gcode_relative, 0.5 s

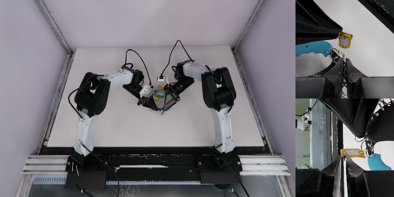R 259 -65 102, -51 80 -33, 54 0 -84, 3. L 264 -16 85, -53 -80 -28, -83 56 0, 2. Camera -115 -1 853, 49 3 -87, 0 -100 -3

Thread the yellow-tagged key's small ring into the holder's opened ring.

T1 G91 G1 X-0.9 Y11.2 Z-4.8 A3.0 B-9.6 C6.1 S0.0
T2 G91 G1 X-3.3 Y0.7 Z-0.3 A0.3 B-1.4 C-1.0 S0.0
